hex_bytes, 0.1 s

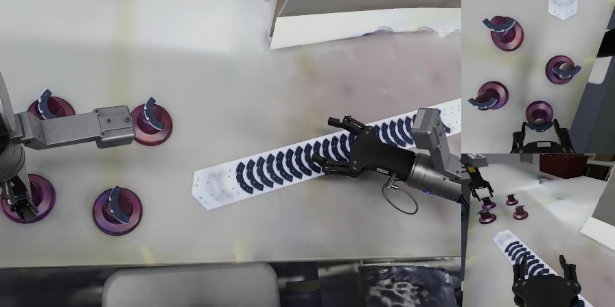R 321 625 255, -80 44 41, 46 1 89, 70. L -145 645 151, 0 100 0, 33 0 -94, 61. Camera 706, 22 92 32, 97 -24 0

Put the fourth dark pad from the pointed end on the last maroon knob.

8008008008008008000017F98058158008008003D2
